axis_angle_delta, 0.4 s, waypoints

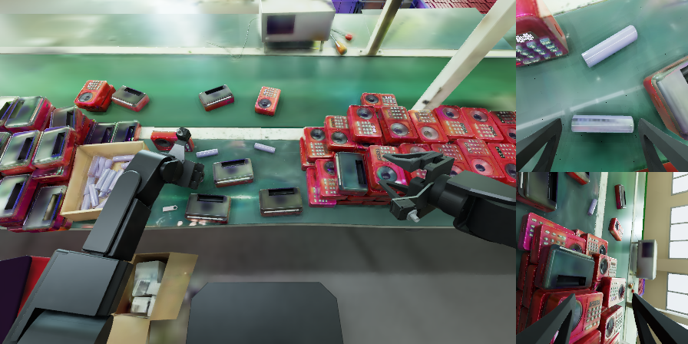R 453 -238 198, 72 48 -50, 52 10 85, 57. L 545 220 32, 43 -15 -89, -32 -95 1, 78. Base. Camera 218 24 597, 50 0 -86, 0 -100 0

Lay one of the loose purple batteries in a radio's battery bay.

right position: 0.0 0.0 0.0; rotation: -0.98 0.21 -0.06 0.1; gripper: 5.8
left position: -0.2 -0.1 -0.6; rotation: 0.58 0.72 -0.37 1.0; gripper: 7.8
base: 0.0 0.0 0.0
